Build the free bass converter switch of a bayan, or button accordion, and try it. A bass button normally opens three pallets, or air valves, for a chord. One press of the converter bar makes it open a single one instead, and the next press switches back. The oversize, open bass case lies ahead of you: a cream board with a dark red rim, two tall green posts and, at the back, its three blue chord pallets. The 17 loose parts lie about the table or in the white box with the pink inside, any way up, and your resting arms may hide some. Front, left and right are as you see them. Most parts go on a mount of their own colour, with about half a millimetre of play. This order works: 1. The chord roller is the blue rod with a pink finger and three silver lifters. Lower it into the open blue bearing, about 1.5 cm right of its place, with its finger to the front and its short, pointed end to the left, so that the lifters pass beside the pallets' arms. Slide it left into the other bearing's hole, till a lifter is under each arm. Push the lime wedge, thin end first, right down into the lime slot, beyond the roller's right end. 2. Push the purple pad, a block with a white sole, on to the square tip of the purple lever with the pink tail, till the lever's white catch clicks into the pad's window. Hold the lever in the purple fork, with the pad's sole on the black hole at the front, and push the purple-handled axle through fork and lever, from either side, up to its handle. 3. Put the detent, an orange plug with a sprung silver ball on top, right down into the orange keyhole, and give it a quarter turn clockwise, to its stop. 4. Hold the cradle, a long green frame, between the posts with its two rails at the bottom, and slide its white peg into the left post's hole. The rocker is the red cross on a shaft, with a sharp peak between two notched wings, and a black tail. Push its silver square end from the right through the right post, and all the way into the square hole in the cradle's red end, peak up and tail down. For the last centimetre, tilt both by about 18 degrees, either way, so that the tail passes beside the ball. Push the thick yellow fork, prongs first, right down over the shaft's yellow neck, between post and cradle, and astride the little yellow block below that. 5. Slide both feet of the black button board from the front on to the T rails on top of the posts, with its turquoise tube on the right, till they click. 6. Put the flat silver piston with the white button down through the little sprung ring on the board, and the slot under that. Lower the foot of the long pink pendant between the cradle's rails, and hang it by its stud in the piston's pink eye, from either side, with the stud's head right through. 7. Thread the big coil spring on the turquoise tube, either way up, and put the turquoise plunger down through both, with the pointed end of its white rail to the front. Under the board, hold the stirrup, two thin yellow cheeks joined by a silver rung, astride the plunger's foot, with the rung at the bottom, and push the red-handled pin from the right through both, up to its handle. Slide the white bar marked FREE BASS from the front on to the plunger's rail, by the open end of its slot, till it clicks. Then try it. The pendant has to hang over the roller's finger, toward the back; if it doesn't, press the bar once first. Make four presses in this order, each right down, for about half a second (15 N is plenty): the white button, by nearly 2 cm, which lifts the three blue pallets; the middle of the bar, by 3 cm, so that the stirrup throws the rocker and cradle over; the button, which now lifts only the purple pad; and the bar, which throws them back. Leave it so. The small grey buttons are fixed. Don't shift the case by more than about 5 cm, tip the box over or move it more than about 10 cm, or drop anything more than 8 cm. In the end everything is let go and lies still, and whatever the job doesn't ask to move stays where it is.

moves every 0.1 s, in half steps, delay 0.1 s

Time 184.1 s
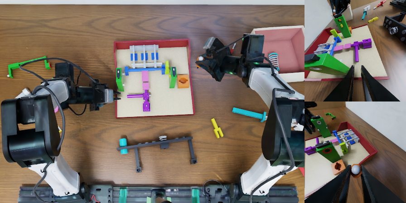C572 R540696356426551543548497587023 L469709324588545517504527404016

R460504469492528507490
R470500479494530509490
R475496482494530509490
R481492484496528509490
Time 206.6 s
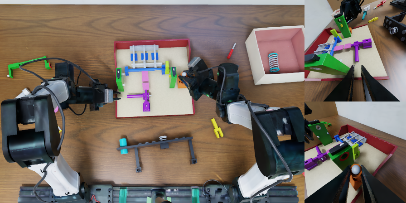C572 R527704347430542558565503576023 L469709324588545517504527404016

R506486499
R506486499
R506486499
R504486499504504499500
R504488499
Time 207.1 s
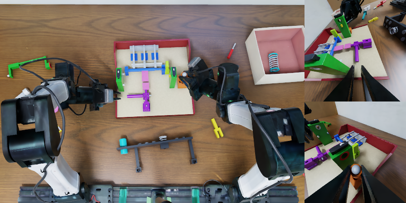C572 R528704346431543558566503575023 L469709324588545517504527404016

R502488500
R500488502
R499488504
R497488503
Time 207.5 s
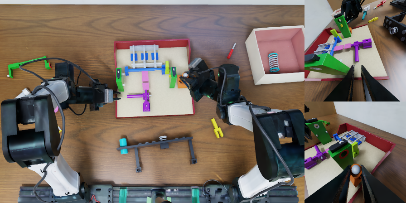C572 R529704346432543560567503574023 L469709324588545517504527404016

R497488503
R497488503
R497488503
R498492502
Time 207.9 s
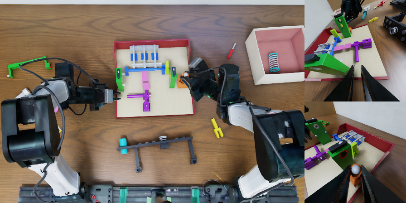C572 R529704346433543560567502574023 L469709324588545517504527404016

R498494502
R498496502
R498498500
R498496500
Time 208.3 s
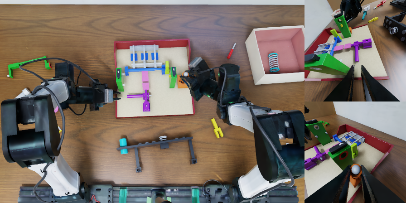C572 R529703346433543560567501574023 L469709324588545517504527404016

R498498500
R498498500
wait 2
R494502499502498502500
R491506496
R491510494
R494518490494498501500
R498518491494498499500
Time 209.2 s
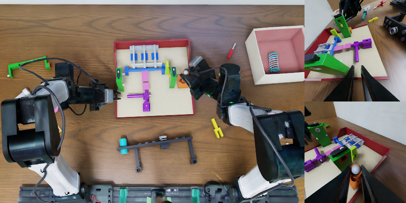C572 R528701347432540562567499574023 L469709324588545517504527404016

R498518491494498499500
R495518493494498499500
R495518493494498499500
R497518493494498499500
R497518493494498499500
R497516493
R499514496
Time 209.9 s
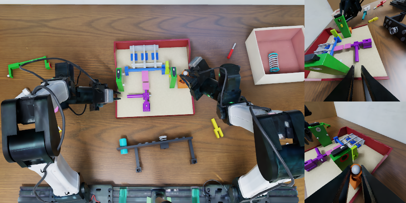C572 R528702347432540561567501575023 L469709324588545517504527404016

R498510498
R498504498
hold
hold
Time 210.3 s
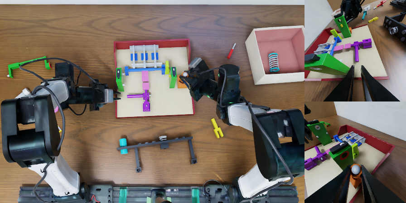C572 R528703346432541560566502575023 L469709324588545517504527404016

hold
R502502502
R505504503500502498500
R505508503
R507510506
R507512506
R507514506
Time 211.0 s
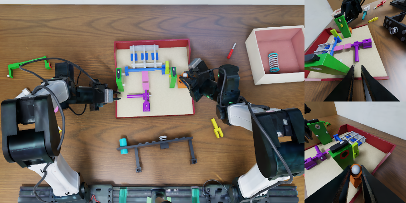C572 R528704346431542560566502575023 L469709324588545517504527404016

R505514503
R505514503
R505514503
R505514503
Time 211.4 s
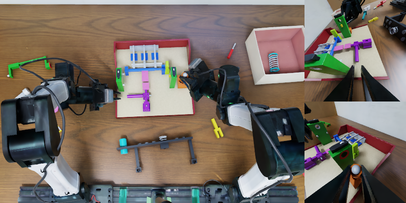C572 R528704346431541560566501575023 L469709324588545517504527404016

R505514503
R505514503
R505514503
R505514503
R505514503
R505514503
R505514503
R505514503
R505514503
R502508502
R498502500498502500500
R498496500
R498488500
R498488500
R498488502
R497488503
R497488503
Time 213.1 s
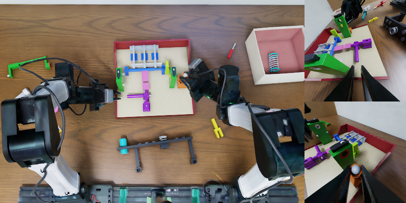C572 R528704346431542560566502575023 L469709324588545517504527404016

R497488503
R497488503
R497488503
R497488503
R497488503
